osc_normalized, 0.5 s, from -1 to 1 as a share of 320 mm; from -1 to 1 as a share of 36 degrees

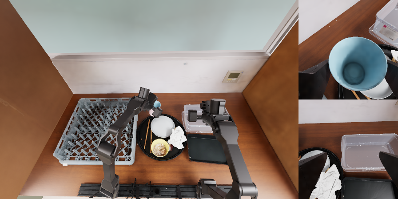R 353 -253 293, 75 -2 -66, -2 -100 1, 86. L 470 13 197, 50 -48 -72, -71 -70 -3, 73. Camera -58 19 899, 64 4 -77, 3 -100 -3

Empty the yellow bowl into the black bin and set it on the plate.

[0.000, 0.000, 0.000, 0.000, 0.000, 0.000, -1.00, -0.151, 0.486, 0.102, -0.163, -0.154, 0.462, -0.55]
